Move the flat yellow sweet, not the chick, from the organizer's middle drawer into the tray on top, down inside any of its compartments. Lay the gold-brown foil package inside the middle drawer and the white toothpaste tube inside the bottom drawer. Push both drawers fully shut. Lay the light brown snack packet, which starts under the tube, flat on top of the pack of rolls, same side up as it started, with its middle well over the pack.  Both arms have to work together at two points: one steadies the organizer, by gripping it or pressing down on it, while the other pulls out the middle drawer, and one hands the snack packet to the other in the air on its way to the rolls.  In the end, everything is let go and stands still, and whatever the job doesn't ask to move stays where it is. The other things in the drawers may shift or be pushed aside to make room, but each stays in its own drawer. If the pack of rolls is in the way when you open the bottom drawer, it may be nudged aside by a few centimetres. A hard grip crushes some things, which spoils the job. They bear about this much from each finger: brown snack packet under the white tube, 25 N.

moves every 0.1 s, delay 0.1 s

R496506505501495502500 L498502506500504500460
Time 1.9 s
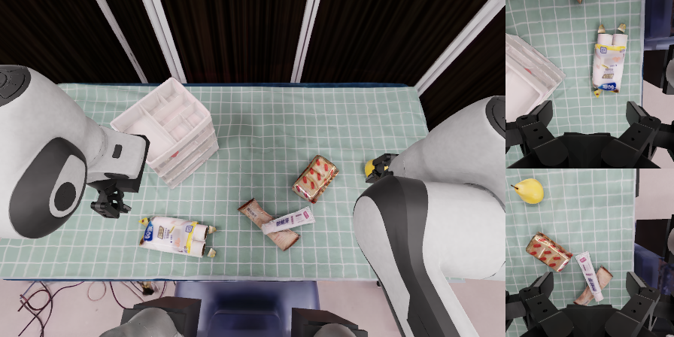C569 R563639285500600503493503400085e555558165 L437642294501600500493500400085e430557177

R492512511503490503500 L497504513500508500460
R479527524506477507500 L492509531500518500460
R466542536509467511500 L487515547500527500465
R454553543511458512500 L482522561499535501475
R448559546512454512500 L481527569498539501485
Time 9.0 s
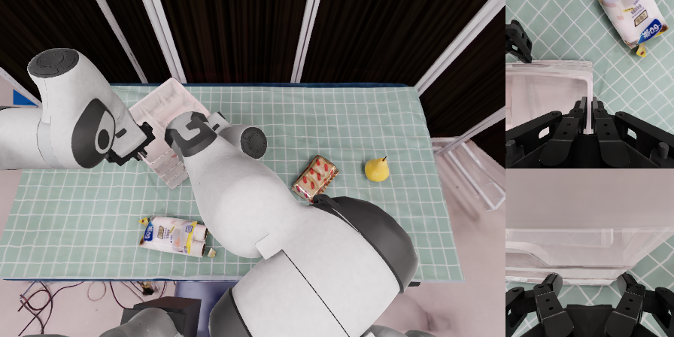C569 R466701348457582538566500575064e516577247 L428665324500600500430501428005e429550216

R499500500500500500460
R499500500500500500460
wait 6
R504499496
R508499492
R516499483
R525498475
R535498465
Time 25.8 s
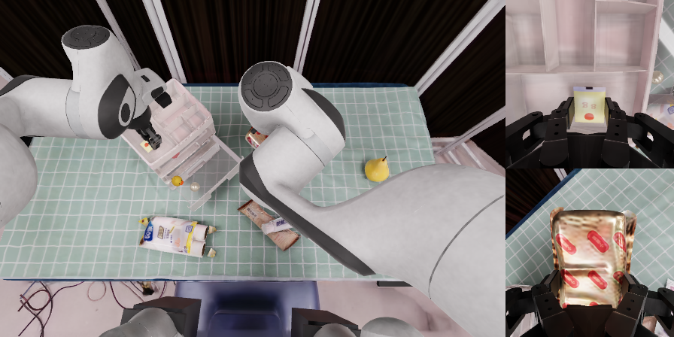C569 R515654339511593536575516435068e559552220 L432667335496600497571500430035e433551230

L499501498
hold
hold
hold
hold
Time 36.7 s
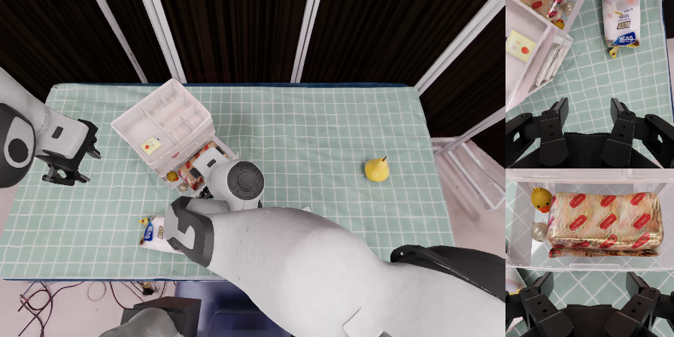C569 R470693316468590530569500572085e532561235 L407651309500600500475500403050e427551197

R459510551510502510500
R462510549508502510500
R469510542506503508500
R476510535504503505500
R482509528503502503500
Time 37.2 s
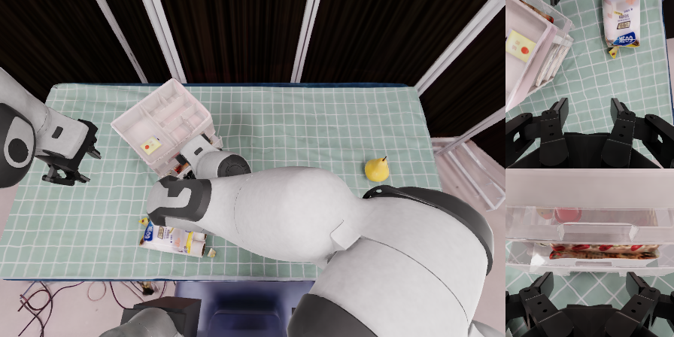C569 R458694329460583538569501572085e533569249 L407651309500600500475500403050e427551197

R486507522503502502500
R491506516502502501500
R495506513
R498506511
R499506510
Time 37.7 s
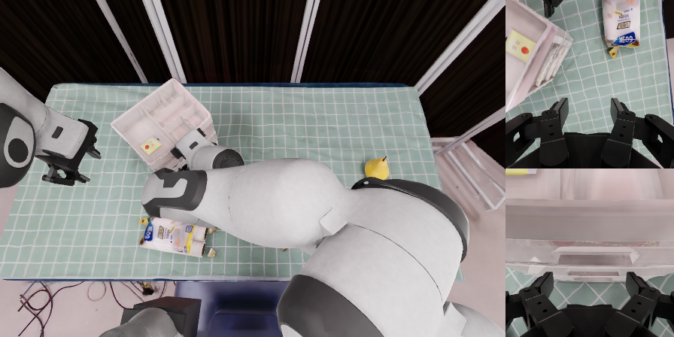C569 R455694332459582539569501572085e531572252 L407651309500600500475500403050e427551197

R499506509
R499507509
R506508503
R513508497
R522513495501500500500
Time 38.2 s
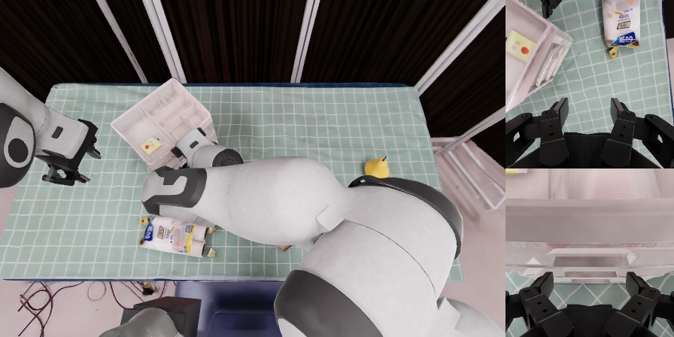C569 R456696333459582540570500571085e533574254 L407651309500600500475500403050e427551197

R531517495
R538526503500497500500
R541533509500495500500
R539535513500495500500
R534535514500496501500
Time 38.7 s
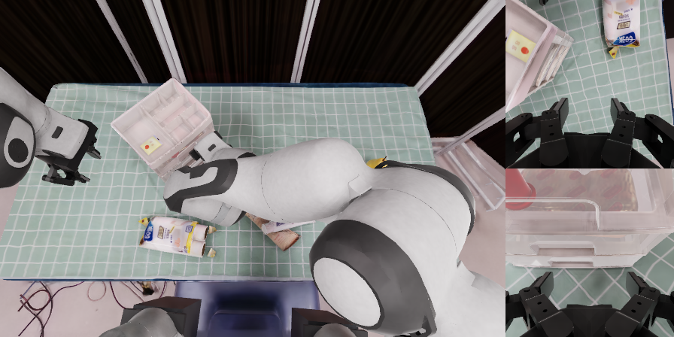C569 R469705336459583539569500572085e542579263 L407651309500600500475500403050e427551197

R522525509501496501500
R511516505501497502500
R501505502502497502500
R495497501502498502500
R494494500502498502500e504499500
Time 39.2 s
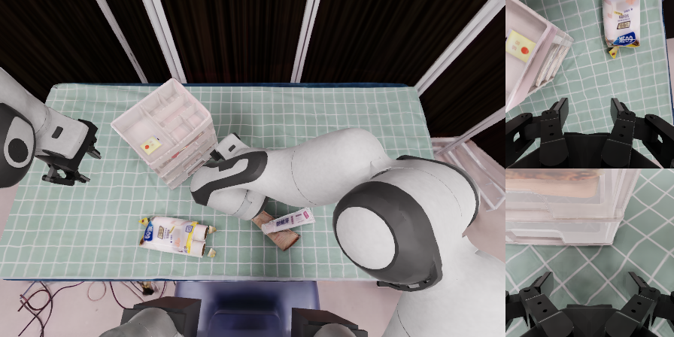C569 R477714339459583538568500573085e550586269 L407651309500600500475500403050e427551197

R494493500501498502500
R497495499
R500497497
R501498496
R502498495
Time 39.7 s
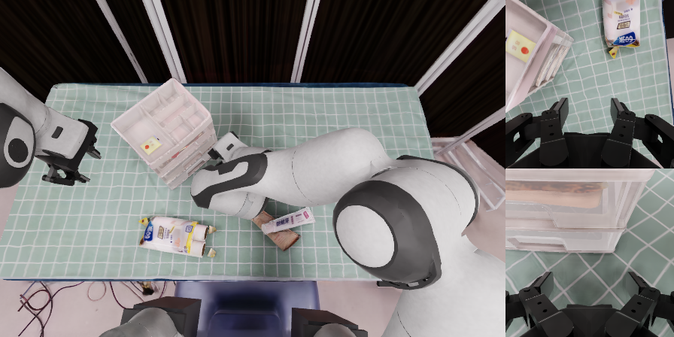C569 R474712340457582538567500575085e551586270 L407651309500600500475500403050e427551197

R503499496
R503499496
R502498498
R501497498
R500496499
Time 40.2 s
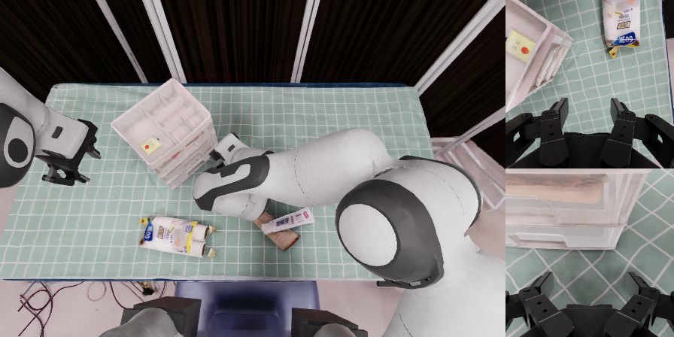C569 R475713339457582538567501575085e551586270 L407651309500600500475500403050e427551197

R499496499
R499497499
R499499499
hold
hold
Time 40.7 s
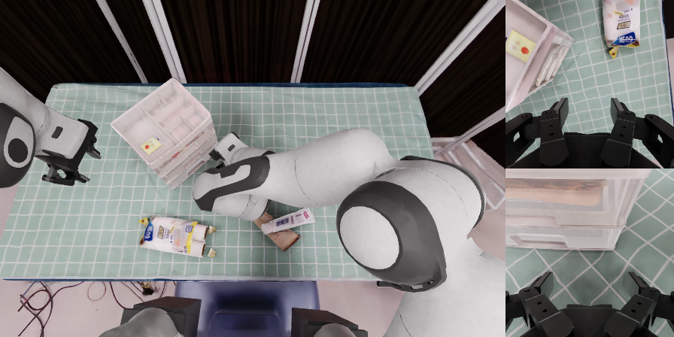C569 R475712339457582538566500575085e551586269 L407651309500600500475500403050e427551197

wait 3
R493504506
R487508511
R481510517
R478512522
R478513523
R480512523
R485511520
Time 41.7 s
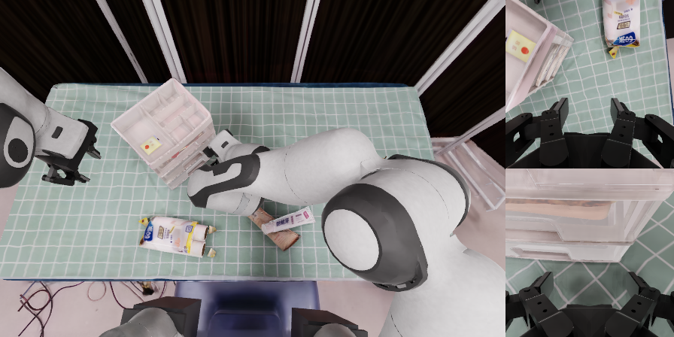C569 R469713342456582537565501576085e547587269 L407651309500600500475500403050e427551197

R489510518
R493509514
R495508511
R496508509
R497508508
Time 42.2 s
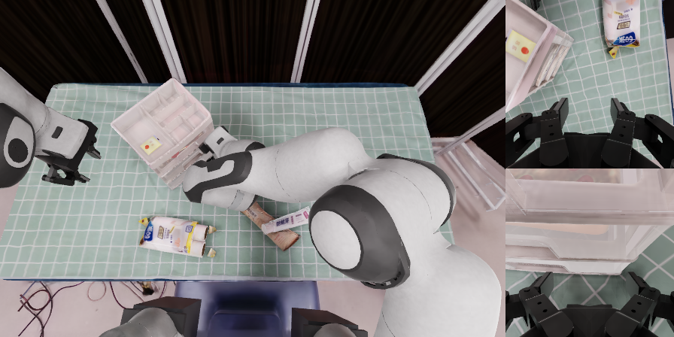C569 R467714345456582537565501576085e544589270 L407651309500600500475500403050e427551197

R497508508
R497508508
R497507507501502500460
R497505505501501500460
R499503503501500500460
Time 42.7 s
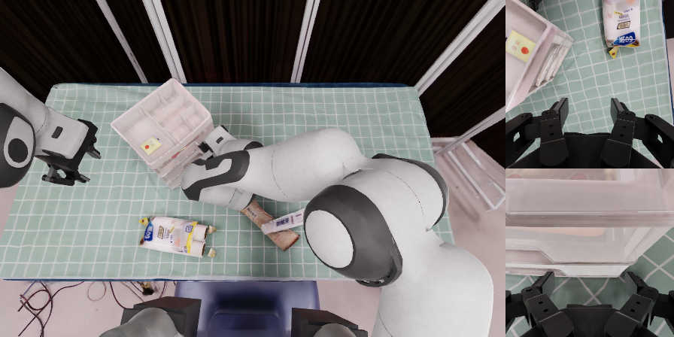C569 R466715346457582538567501574072e542590271 L407651309500600500475500403050e427551197

R501500502501500499460
R500500499501500499460
R500500499501500499460
R500500499501500500460
hold
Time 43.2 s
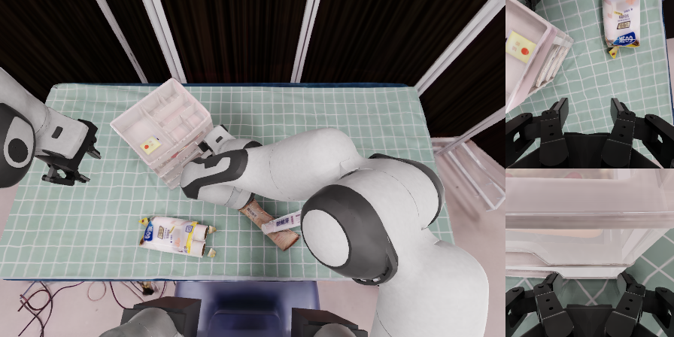C569 R467716347457582538567501574064e542591271 L407651309500600500475500403050e427551197

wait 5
R503500496
R506499493
R514499485
R522498477
R532498468499499499490
R538498462
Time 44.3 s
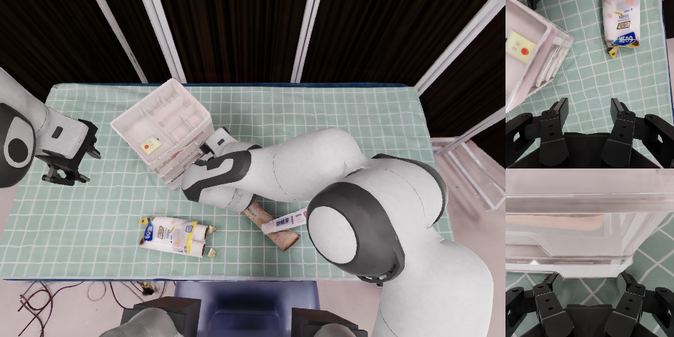C569 R469716344457581539568500573064e546590271 L407651309500600500475500403050e427551197

R542498457498498497490
R546497454497498496490e529473485
R546497454496498495490
R546497454496498495490
R542498457496499495490
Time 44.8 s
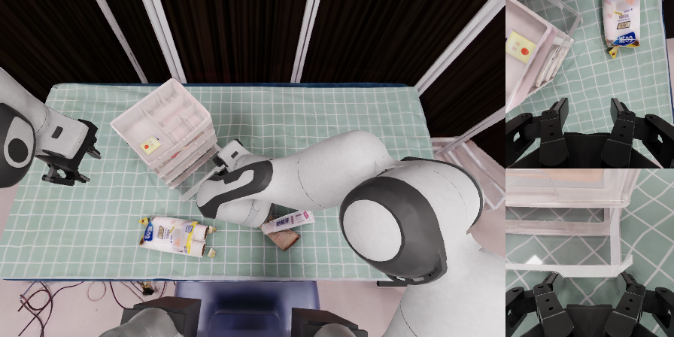C569 R480716333459583538568500574064e554586270 L407651309500600500475500403050e427551197

R538498461496499496490
R529498470497499497490
R521498478498499498490
R515498483
R512498487
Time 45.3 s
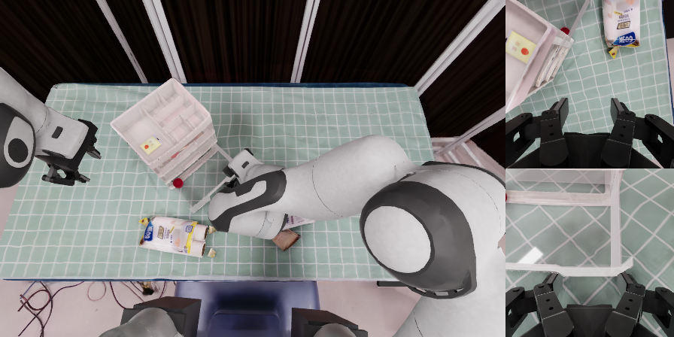C569 R487716326461585536567500574064e558582267 L407651309500600500475500403050e427551197

R511498488
R511498488
R510498489
R507498492
R503498495
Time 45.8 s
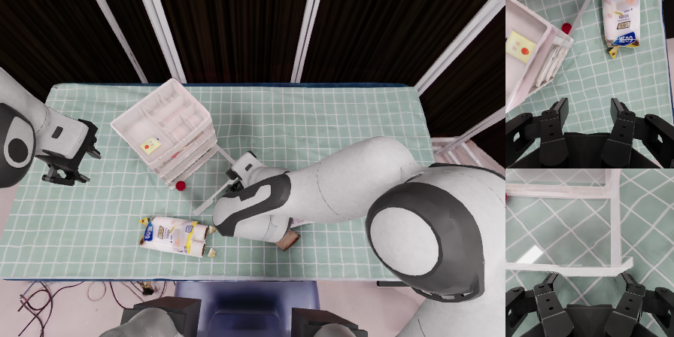C569 R490716324462585535567500574064e559581266 L407651309500600500475500403050e427551197

R499498499
R497498501
R497498501
R497498501
R497498501500500500521
R497498501500500500521
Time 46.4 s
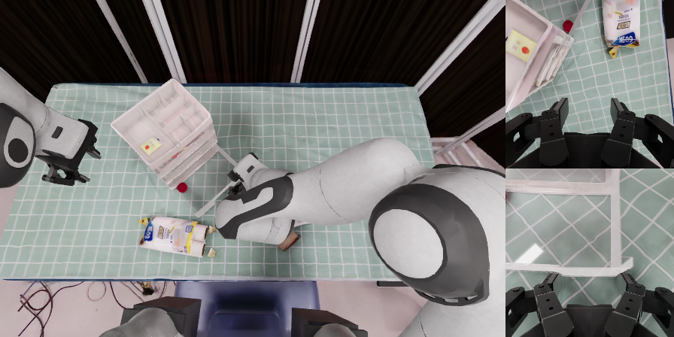C569 R491716323462586535567500574064e559580266 L407651309500600500475500403050e427551197

R497498501500500500521
R497498501500500500514
R499500501500500500505
hold
hold
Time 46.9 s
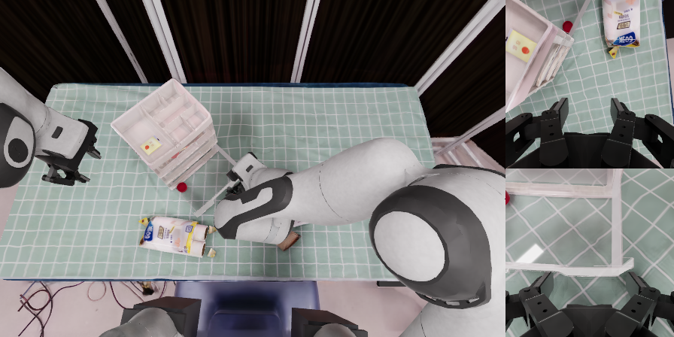C569 R490715323461585535567500575085e560579264 L407651309500600500475500403050e427551197

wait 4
R500502501
R501501500
R503501499
R509494491497505501500
R516488483494508502500
R523472474487518505475
R528458467481527507475
R533447463476534508478
R536442461474538507488
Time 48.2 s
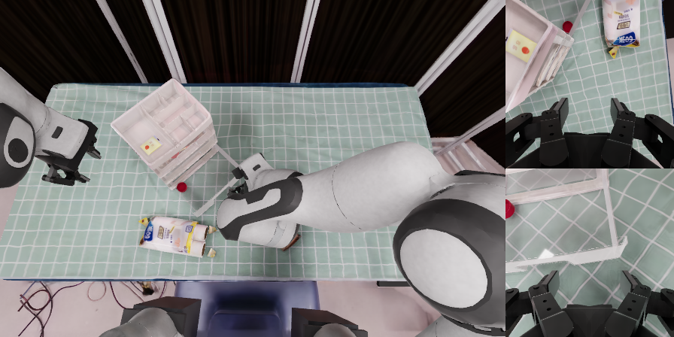C569 R493707316461587528581519555062e561571254 L407651309500600500475500403050e427551197

R541445460473540505500
R546450460472541503500
R550460461472542501500e492460402
R551466463472544499500e520476418
R547468463471548499500e550488435
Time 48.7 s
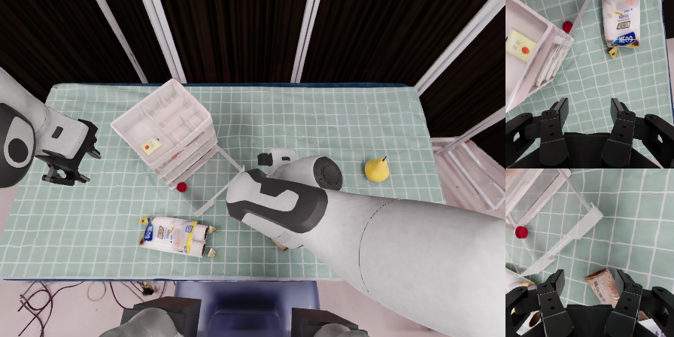C569 R506692305464592515593535507060e555553225 L407651309500600500475500403050e427551197

R543464461469554502500e580493444
R542469460466560504500e594496456
R544477457462565504500e601498467
R543495456460570504500e593499486
R542513455457573503500e580501504
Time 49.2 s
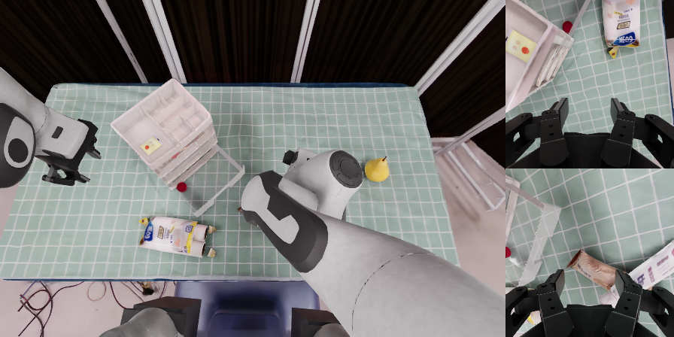C569 R517686299469595508587532462060e549550212 L407651309500600500475500403050e427551197

R537531457458571501500e558502523
R532546460459567499500e531505539
R526550466464557498500e512507544
R521551474470547496500e494508546
R518543483478533495500e487507540
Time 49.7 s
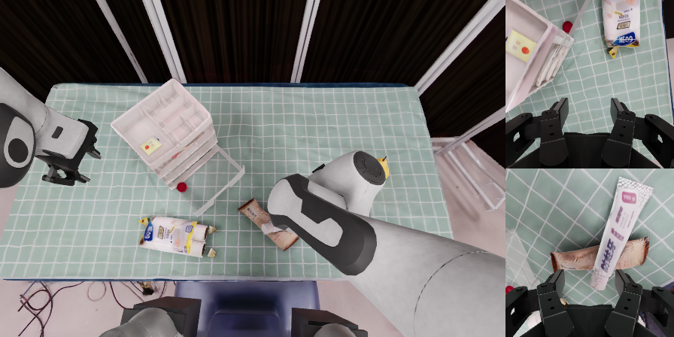C569 R524693289465594494548512413060e557550213 L407651309500600500475500403050e427551197

R513530493487519495500
R505516500494508497500
R500507506498504499500
R498503508
R498502507
